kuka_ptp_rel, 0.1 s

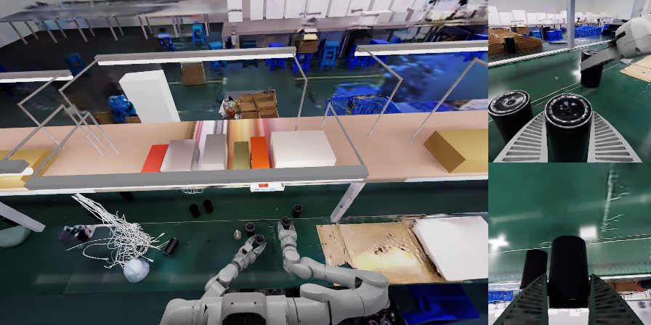R joints -43 -81 -79 -143 -104 -12 68, 488 -257 106, 82 -11 -56, 15 99 3, 63. L joints 99 24 31 -136 -3 34 -1, 393 -85 86, 70 -58 -43, -64 -77 0, 67. Camera -46 -21 1320, 66 1 -75, -2 -100 -3

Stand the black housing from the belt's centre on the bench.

R: PTP_REL {A1 -0.41, A2 0.87, A3 -0.13, A4 1.27, A5 -0.41, A6 -0.37, A7 -0.37}
R: GRIP(23.0)
L: PTP_REL {A1 -0.07, A2 -0.03, A3 0.07, A4 0.82, A5 0.01, A6 -0.76, A7 -0.01}
L: GRIP(26.0)
